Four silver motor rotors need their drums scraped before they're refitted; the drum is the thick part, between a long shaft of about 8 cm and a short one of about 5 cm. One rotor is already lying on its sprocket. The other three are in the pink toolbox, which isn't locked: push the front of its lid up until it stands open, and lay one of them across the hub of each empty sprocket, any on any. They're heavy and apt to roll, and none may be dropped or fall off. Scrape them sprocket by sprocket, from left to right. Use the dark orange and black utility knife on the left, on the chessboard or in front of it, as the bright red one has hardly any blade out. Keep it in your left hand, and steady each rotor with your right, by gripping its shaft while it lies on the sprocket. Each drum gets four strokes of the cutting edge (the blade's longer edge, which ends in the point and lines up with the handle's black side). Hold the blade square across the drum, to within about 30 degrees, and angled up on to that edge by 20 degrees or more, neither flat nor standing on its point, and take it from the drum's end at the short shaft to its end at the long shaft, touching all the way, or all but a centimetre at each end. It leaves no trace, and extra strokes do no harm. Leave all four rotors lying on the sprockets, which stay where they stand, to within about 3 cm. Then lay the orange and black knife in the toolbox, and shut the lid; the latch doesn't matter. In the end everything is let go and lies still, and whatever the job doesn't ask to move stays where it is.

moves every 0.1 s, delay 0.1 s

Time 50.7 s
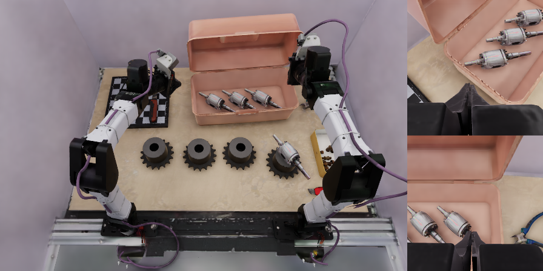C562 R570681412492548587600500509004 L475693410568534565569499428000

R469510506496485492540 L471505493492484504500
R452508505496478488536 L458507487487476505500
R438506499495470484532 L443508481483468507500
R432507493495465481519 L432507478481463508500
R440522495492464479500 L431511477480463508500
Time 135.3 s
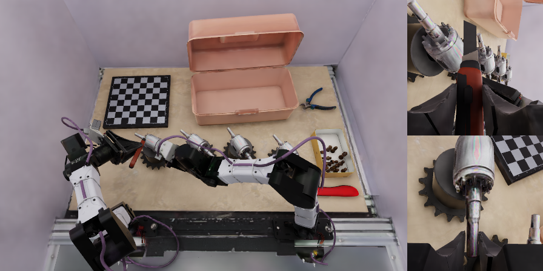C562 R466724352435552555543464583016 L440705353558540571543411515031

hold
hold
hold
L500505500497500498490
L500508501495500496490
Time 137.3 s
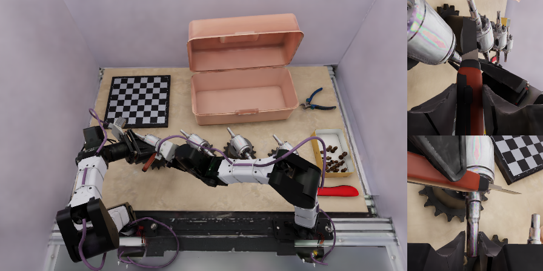C562 R466724352435552555543465583016 L455708350577541549542410510031

L493477492516493511490
L484481492514487514490
L477489494510482515490
L470503502501480510490
L466513510494481504490
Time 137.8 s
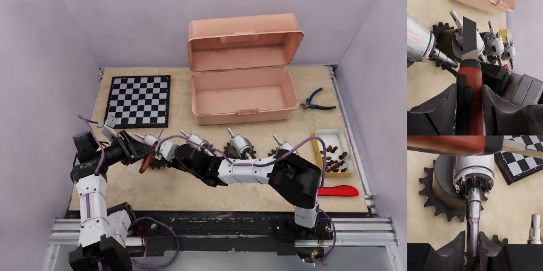C562 R466724352435552555543465583016 L452698347567536565552415494031

L467520515489485496490
L471523516487488491490
L481519513489493491490
L490513509494497492490
L497505505498500495490
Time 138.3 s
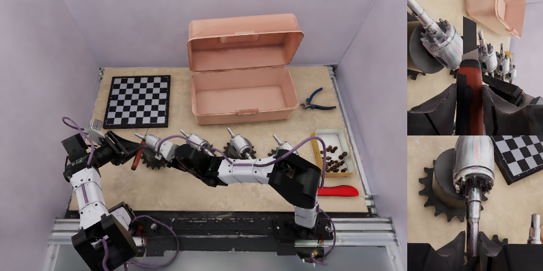C562 R466724352435552555543465583016 L441704352558542570546413514031

L499502503500500497490
hold
hold
hold
hold
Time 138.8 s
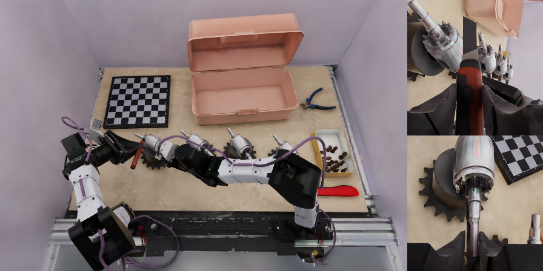C562 R466724352435552555543465583016 L440705353559541570544411515031

hold
hold
L501502498
L501502498
L502502498
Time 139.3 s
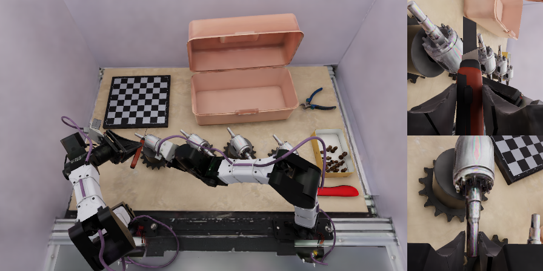C562 R466724352435552555543465583016 L440705354559540570544411514031

L501498499499503502490
L500493501500506504490
L499492502500510507490
L499490503500513509490
L500494500500514508490
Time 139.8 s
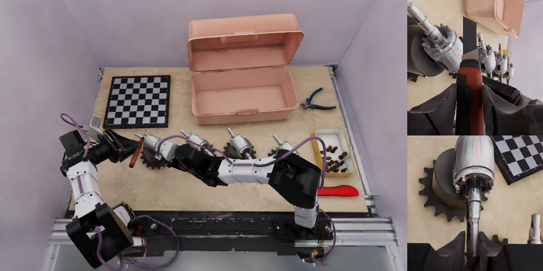C562 R466724352435552555543465583016 L439703354560542568546412513031

L502500496499513505490
L502505494498508499490
L502506493498504493490
L502505495499502491490
L501507495498501490490
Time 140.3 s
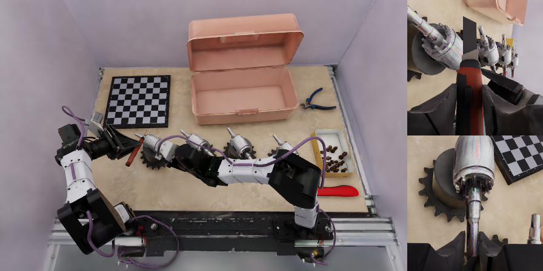C562 R466724352435552555543465583016 L438704354566543562548413510031

L502507495497501492490
L502504497499502495490
L503501497500502498490
L503501497
L502502497
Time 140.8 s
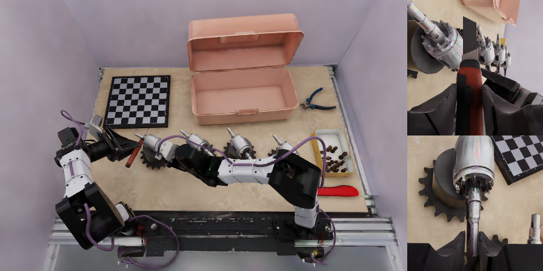C562 R466724352435552555543465583016 L438705354568540561542410512031

L502501497
L502502497
L502502497
L502501498
L501501498
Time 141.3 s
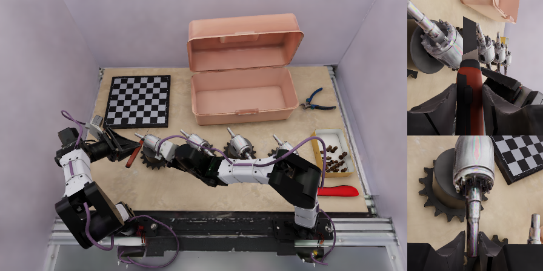C562 R466724352435552555543465583016 L438705353569539561542410510031

L501500499
hold
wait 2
L500504501498500498490
L499507502496500497490
L499509502494500496490
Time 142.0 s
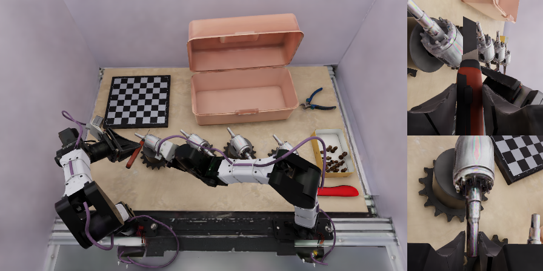C562 R466724352435552555543465583016 L439705353570539560541409512031

L498509502495500497490
L505506501497503498490
L511505499497505500490
L517506497497508501490
L521507496497510501490
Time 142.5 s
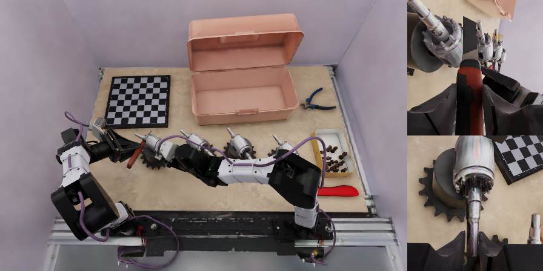C562 R466724352435552555543465583016 L440707354574538556536408515031

L521507495496510501490
L520507495496510501490
L520507494497510502490
L520507493497510502490
L520507493497510503490
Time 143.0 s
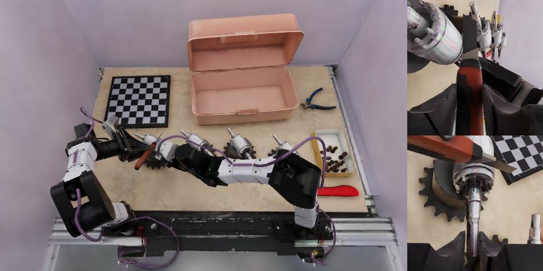C562 R466724352435552555543465583016 L447708352581537546535407512031

L519508492497510503490
L512502494501506505490
L505495496505503506490
L496485496513497511490
L490476495519494516490
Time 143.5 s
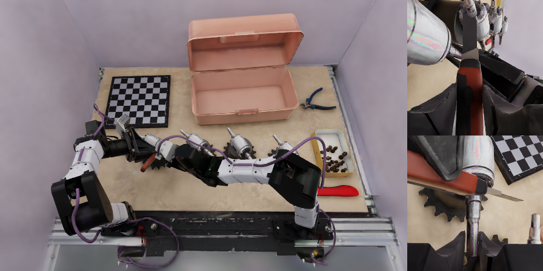C562 R466724352435552555543465583016 L455707349586536536536407507031

L482478496520490521490
L475485498516486522490
L468499506505483515490
L463508512497482507490
L465515517492485498490
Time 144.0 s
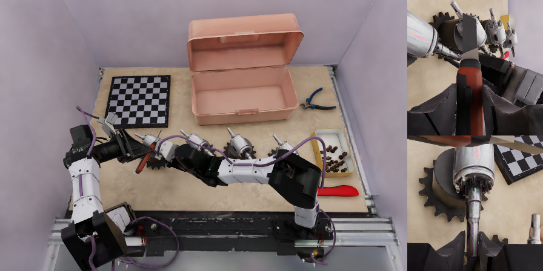C562 R466724352435552555543465583016 L449699347574539555551415493031

L469517517490488493490
L479515514491493492490
L487509511495496492490
L494502508500499496490
L496498506502500498490
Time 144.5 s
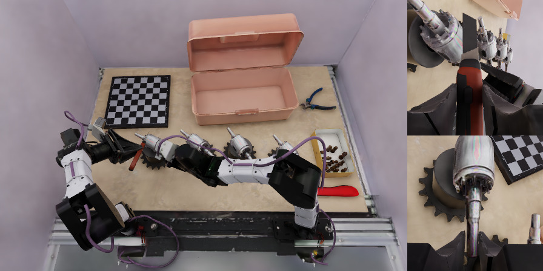C562 R466724352435552555543465583016 L440706352570541558542410514031

L497496505503500500490
L497496505504500501490
L497496504504500502490
L497497504503500502490
L497497504503500502490
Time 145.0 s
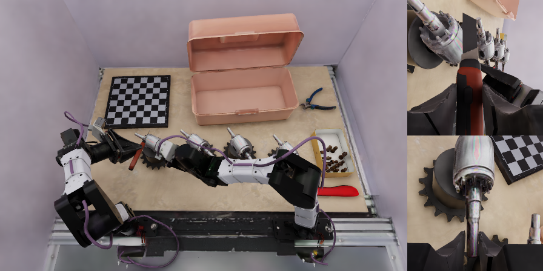C562 R466724352435552555543465583016 L440706352571540558540409514031

L498497504503500502490
L498497503
L498497503
L499497502
L499497501
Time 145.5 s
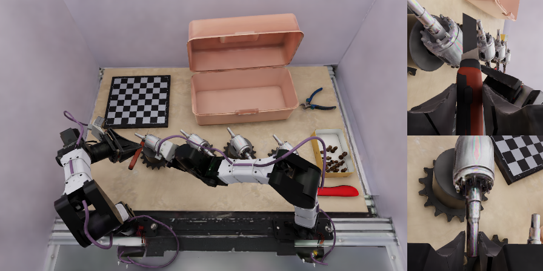C562 R466724352435552555543465583016 L439706353571539559541409512031

L499497501
L499498501
hold
hold
hold
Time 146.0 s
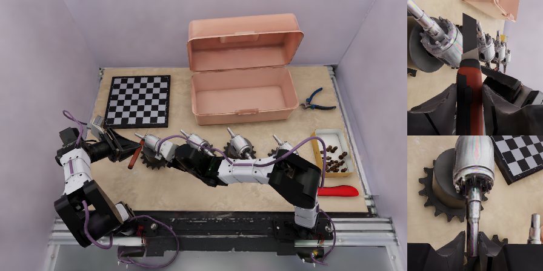C562 R466724352435552555543465583016 L439706353570539559541410511031

L502500499
L503500499499501499490
L503501499
L502501499
L502501499
L502501499
L503501499
L502501499
L502502499
L501502499
L501501499
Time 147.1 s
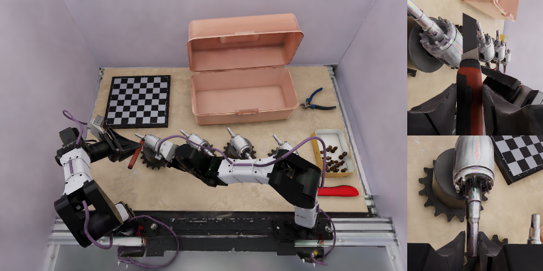C562 R466724352435552555543465583016 L439705353571539559541409511031

hold
hold
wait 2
L501501501
L502502501499501500490
L502505501498501499490
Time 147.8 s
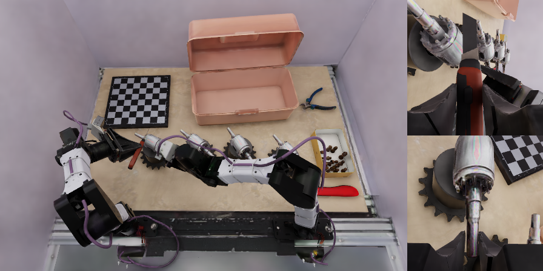C562 R466724352435552555543465583016 L439706353571539559540409512031

L501507502496500498490
L499508502496500498490
L499508502496500498490
L504507501496502498490
L510505499497505499490
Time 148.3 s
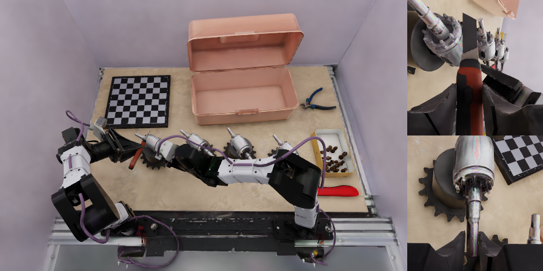C562 R466724352435552555543465583016 L440707353573539556538409515031

L517506497497508500490
L520506495497509500490
L520507494497509500490
L519507494497509500490
L519507494497509500490
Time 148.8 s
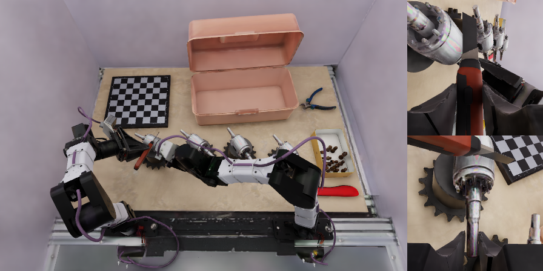C562 R466724352435552555543465583016 L447708352580538547537408512031

L519507493497509501490
L518508492497509502490
L517508492497508502490
L510502494501505503490
L504496495505502505490
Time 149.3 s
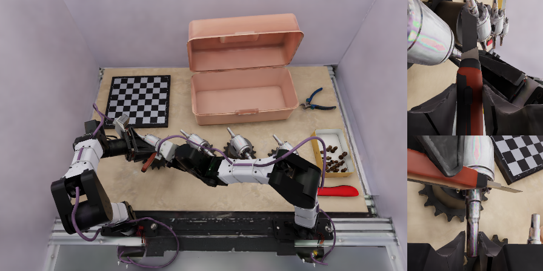C562 R466724352435552555543465583016 L454708349586537535537407509031

L496486496512497510490
L490478494519494514490
L482481491519491519490
L474491490514488522490
L467505501502488515490
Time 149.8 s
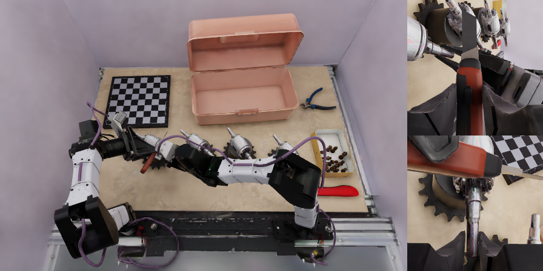C562 R466724352435552555543465583016 L454700346581538545546412491031

L463513512492488507490
L465518518488489498490
L470522516486490492490
L481519507489493491490
L489511503493495491490
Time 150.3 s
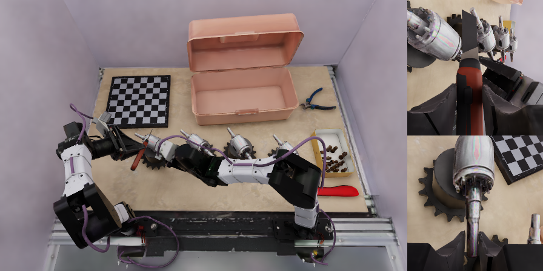C562 R466724352435552555543465583016 L442704351574543552547412506031

L495505501496498494490
L498503499498499496490
hold
hold
hold
